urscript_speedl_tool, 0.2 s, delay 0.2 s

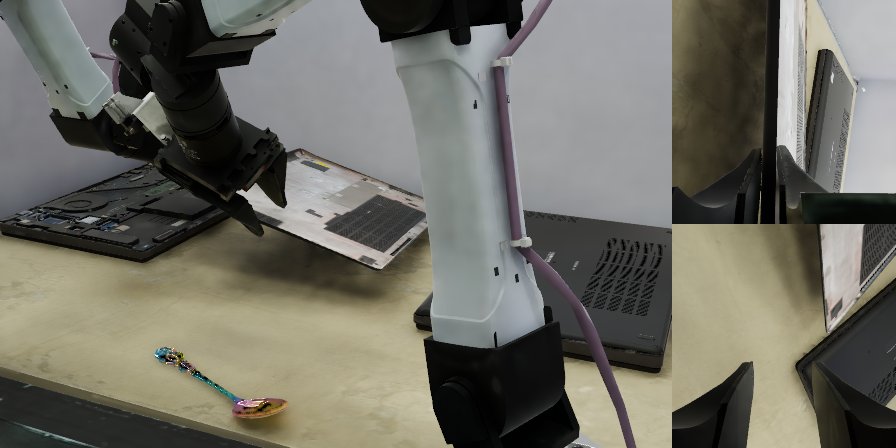R -77 282 859, 13 75 65, 59 -59 56, 35. L -104 330 1147, 75 36 56, 44 -90 -1, 7. Camera 418, 0 33 94, 100 0 0

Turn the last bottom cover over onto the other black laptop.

speedl(in_tool([0.012, 0.002, 0.004, -0.62, 0.24, 0.29]), a=5) # right
rq_move(137) # right
speedl(in_tool([0.008, 0.084, -0.045, 0.29, 0.02, 0.42]), a=5) # left
rq_move(255) # left
